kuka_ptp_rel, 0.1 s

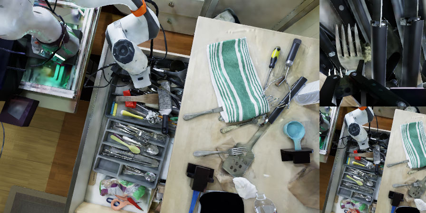R joints 1 16 -5 -150 57 171 -37, 426 -71 -125, 16 9 -98, 38 91 15, 87. Camera 517 -305 750, -2 11 -99, 98 18 0

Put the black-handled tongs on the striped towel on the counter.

PTP_REL {A1 -0.07, A2 0.01, A3 0.06, A4 -0.02, A5 0.06, A6 0.03, A7 -0.07}
